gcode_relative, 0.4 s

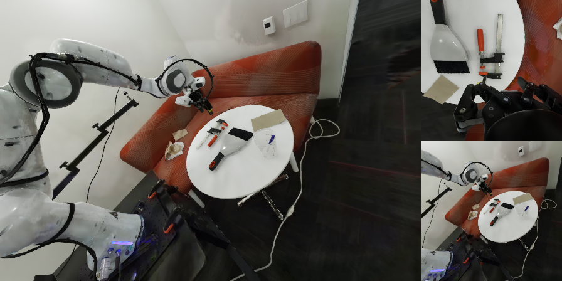R 669 176 126, 0 0 -100, -1 100 0, 87. Camera 367 -524 574, 22 73 -64, 63 -61 -48

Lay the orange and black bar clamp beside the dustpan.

G91 G1 X0.0 Y-0.4 Z0.1 A0.0 B0.0 C0.0 S87.7
